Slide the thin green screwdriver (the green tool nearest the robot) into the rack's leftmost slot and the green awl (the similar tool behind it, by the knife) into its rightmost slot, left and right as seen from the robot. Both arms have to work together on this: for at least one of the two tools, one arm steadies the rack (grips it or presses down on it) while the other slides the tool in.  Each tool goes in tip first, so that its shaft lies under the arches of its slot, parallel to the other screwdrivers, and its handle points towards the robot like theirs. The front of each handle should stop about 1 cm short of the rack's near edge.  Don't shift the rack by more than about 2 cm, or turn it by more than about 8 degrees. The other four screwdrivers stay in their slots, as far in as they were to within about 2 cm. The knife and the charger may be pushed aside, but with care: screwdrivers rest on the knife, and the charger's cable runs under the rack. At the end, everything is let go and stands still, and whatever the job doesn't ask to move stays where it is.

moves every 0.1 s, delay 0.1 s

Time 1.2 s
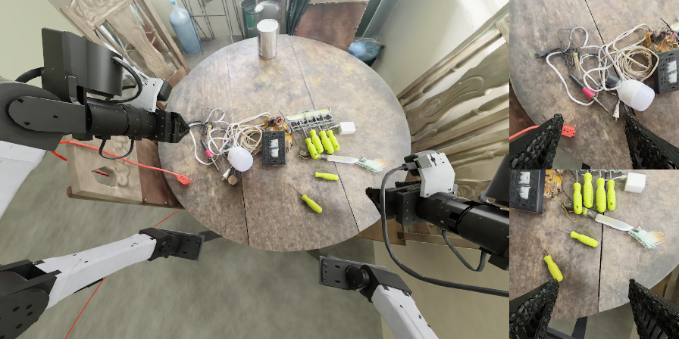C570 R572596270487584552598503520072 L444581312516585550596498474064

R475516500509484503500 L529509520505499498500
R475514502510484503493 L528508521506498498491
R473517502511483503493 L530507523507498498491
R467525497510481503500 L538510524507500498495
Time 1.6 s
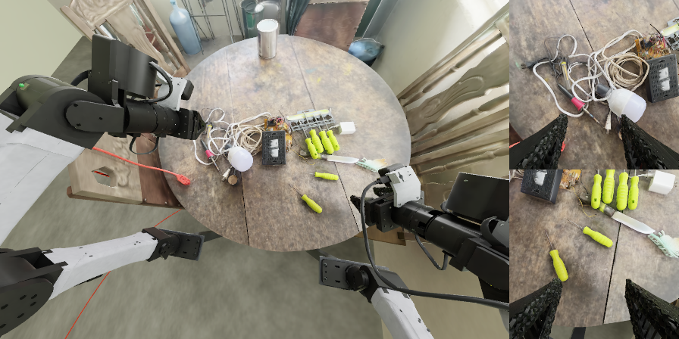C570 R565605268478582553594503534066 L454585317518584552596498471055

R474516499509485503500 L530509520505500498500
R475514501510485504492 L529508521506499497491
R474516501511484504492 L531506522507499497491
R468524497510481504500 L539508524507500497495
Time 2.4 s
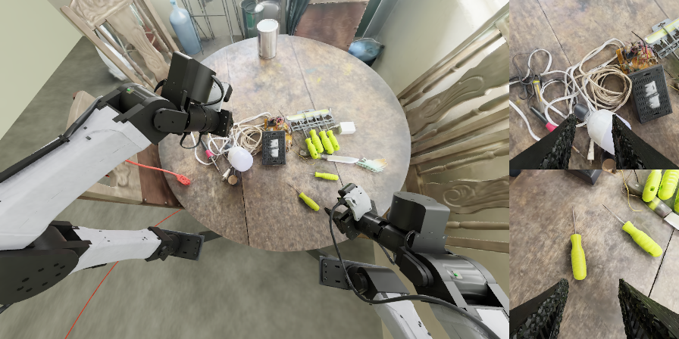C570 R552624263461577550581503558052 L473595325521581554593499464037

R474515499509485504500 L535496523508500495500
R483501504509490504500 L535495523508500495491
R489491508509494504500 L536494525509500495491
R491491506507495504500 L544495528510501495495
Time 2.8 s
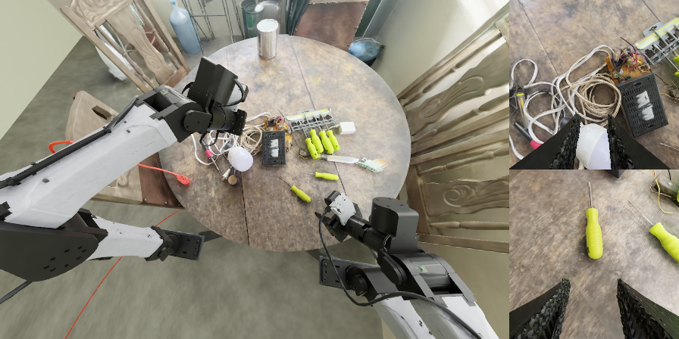C570 R546631262455575549574501567051 L483600329524580555592500461029

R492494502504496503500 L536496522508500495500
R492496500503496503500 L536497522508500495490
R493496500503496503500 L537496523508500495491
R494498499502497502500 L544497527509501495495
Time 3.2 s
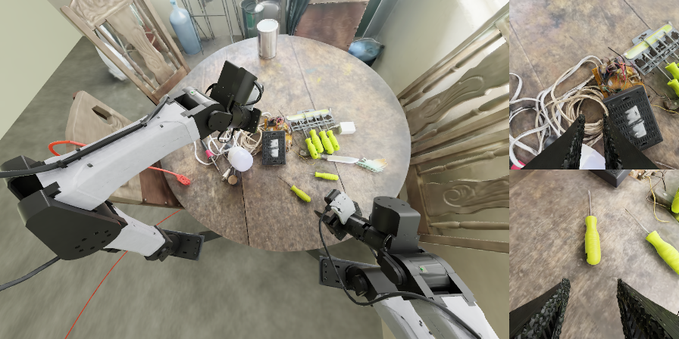C570 R546629263454573550573500568051 L493603334527578557591500457019

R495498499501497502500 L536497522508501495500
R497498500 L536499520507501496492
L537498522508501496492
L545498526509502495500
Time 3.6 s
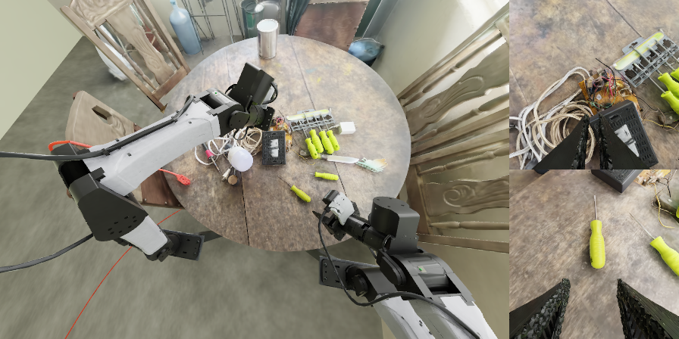C570 R544629263451571550571500570051 L504606339530575559589500455011

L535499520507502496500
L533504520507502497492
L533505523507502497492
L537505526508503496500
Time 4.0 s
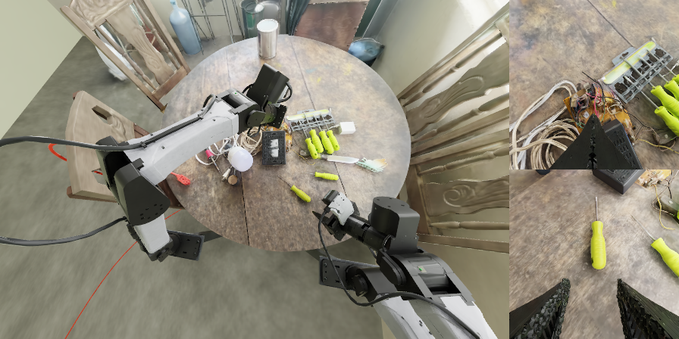C570 R544629262450571550571500571051 L513610344532573560588500453000

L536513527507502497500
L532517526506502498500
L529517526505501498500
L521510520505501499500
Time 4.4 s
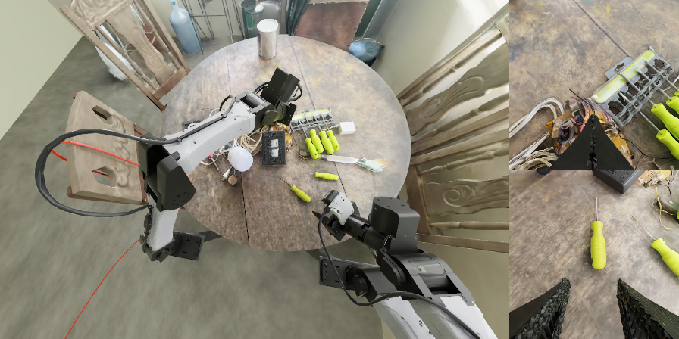C570 R544629262450571550571500571051 L523617351535571562587500451000

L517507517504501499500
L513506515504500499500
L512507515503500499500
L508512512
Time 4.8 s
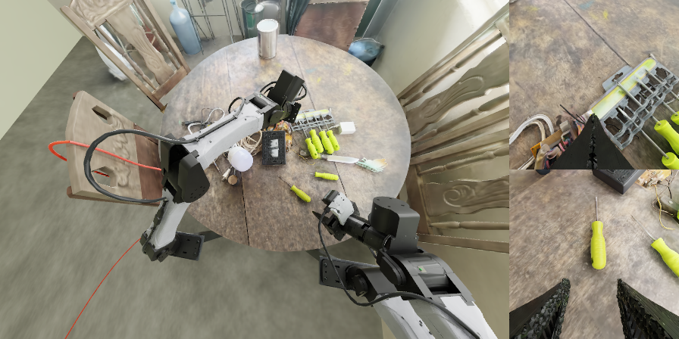C570 R544629262450571550571500571051 L527620356536568563587499451000

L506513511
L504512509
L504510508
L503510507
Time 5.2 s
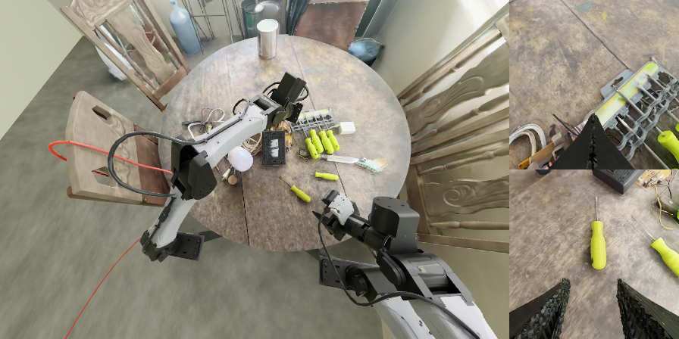C570 R544629262450571550571500571051 L530623359537567564587499451000

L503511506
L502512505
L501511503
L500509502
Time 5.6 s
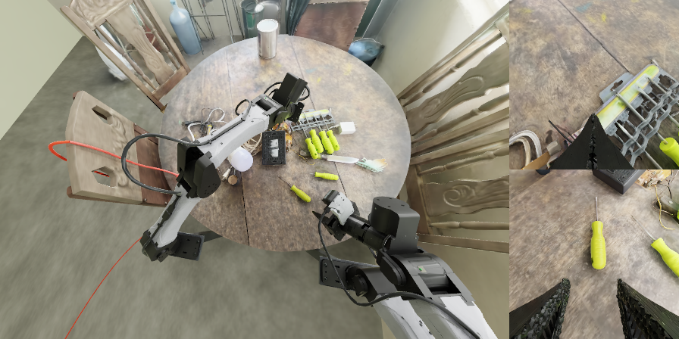C570 R544629262450571550571500571051 L531624360537567564587499451000

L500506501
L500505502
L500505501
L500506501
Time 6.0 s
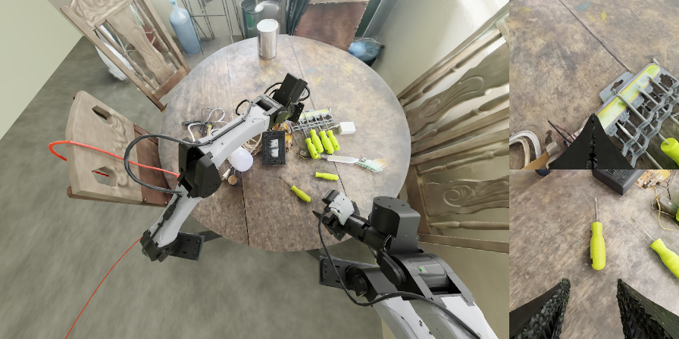C570 R544628263450571550571500571051 L531624360537567564587499451000

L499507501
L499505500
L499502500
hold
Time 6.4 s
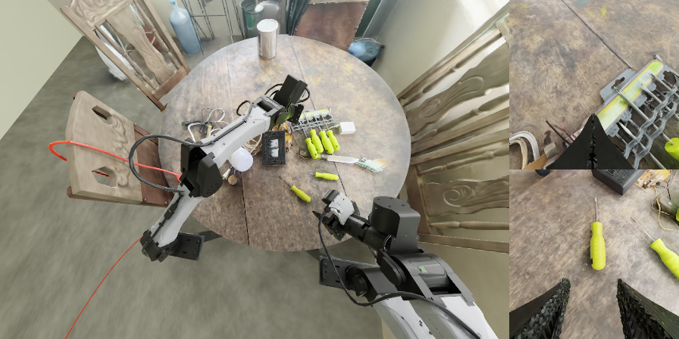C570 R544628263450571550571500571051 L531626360536568564587500450000

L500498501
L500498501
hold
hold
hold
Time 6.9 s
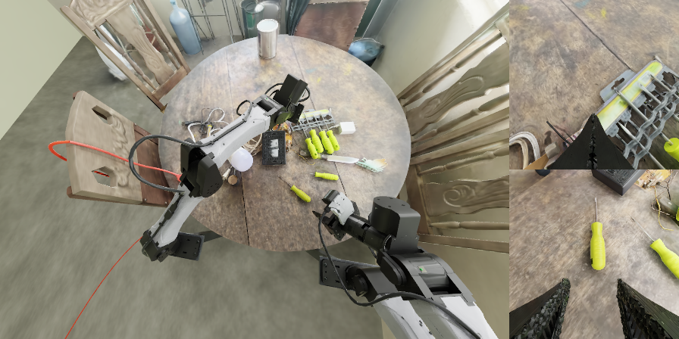C570 R544628263450571550571500571051 L531626361536568564587500450000

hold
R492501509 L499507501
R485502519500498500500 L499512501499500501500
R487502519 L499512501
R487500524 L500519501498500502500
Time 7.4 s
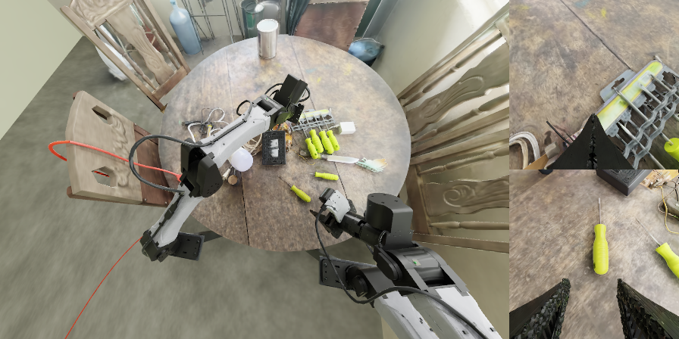C570 R541630264449573546569502573051 L531626361536568564587500450000

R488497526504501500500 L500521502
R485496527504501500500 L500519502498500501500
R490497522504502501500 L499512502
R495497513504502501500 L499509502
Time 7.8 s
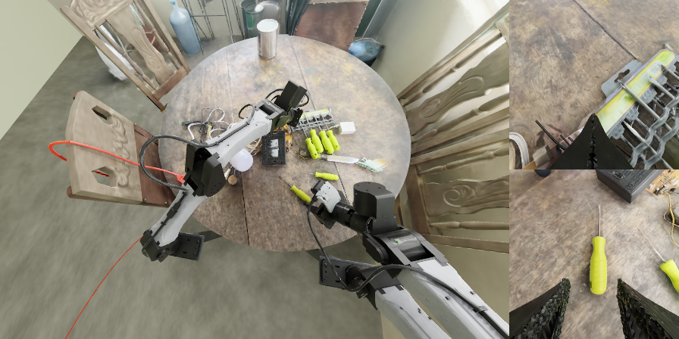C570 R537631270448573545567502574051 L531633360535571562587501450000

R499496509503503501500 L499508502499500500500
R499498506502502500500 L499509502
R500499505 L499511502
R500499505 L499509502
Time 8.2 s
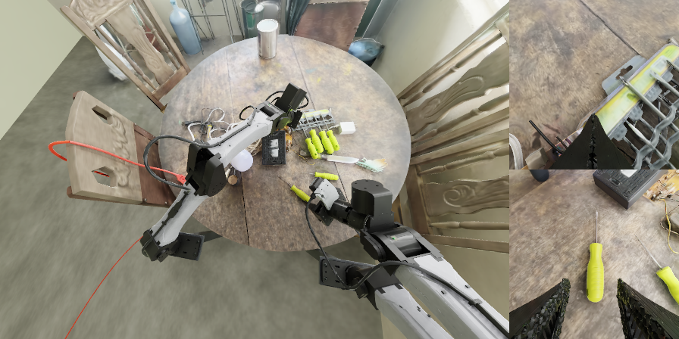C570 R537630272448572546567500574051 L531635360534571561587501450000

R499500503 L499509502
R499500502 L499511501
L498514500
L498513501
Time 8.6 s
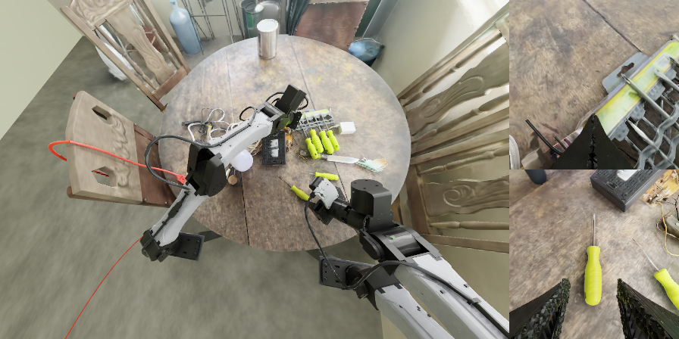C570 R537630273449571548568500573051 L531637360534571561587501450000

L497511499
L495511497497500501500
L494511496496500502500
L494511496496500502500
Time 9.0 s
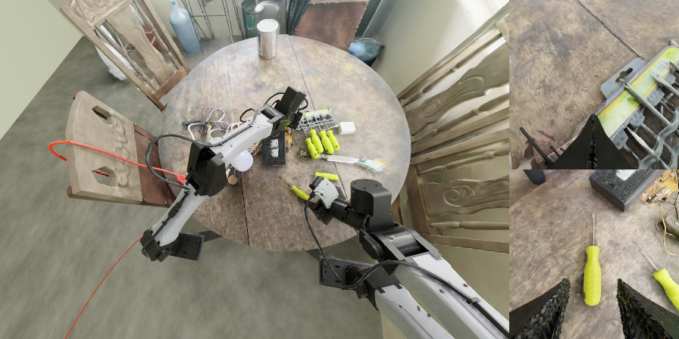C570 R537630273449571548569500573051 L533637362536569563587501450000

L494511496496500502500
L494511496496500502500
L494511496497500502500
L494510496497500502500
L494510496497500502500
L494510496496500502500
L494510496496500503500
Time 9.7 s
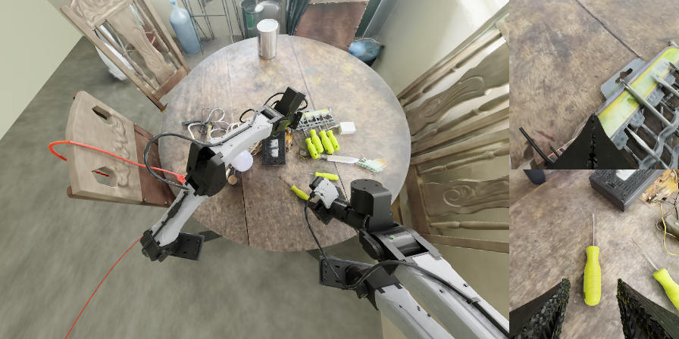C570 R537630273449571548569500573051 L533637362536568563587500450000

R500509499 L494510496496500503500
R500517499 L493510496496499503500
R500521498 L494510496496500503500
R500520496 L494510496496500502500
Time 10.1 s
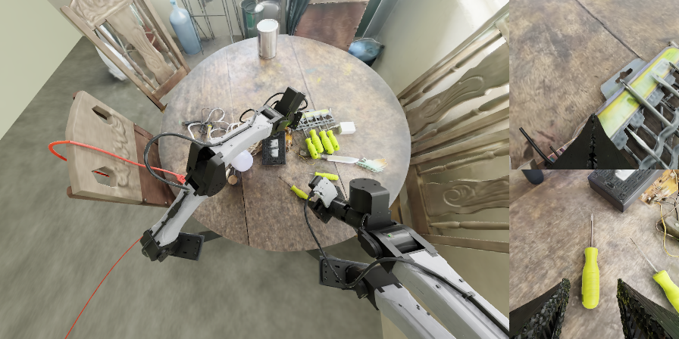C570 R536632274449571548568499573051 L533637362536568563587500450000

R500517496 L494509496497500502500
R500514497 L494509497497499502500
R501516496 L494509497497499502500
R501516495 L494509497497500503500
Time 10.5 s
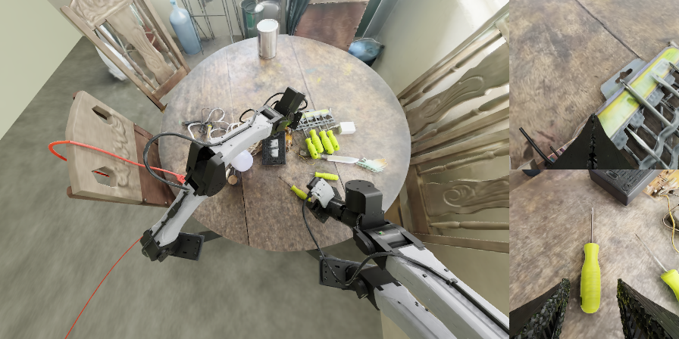C570 R536635274449571548568499573051 L533637362536568563587500450000

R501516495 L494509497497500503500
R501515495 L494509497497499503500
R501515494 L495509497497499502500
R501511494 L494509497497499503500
